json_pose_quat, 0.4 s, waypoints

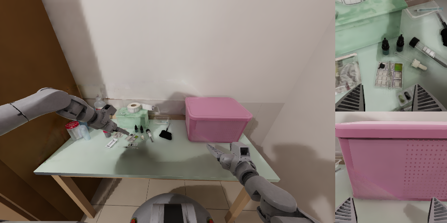R 331 -256 118, 94 0 -34, 0 -100 0, 118. L 450 320 113, 52 -23 -82, -40 -92 0, 80. Base. Camera -119 25 597, 86 0 -50, 0 -100 0
{"right": {"position": [0.331, -0.256, 0.118], "rotation": [0.002, 0.819, 0.001, 0.574], "gripper": 0.118}, "left": {"position": [0.450, 0.320, 0.113], "rotation": [0.060, 0.934, -0.197, 0.294], "gripper": 0.080}, "base": [0.000, 0.000, 0.000]}

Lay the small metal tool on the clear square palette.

{"done": true}
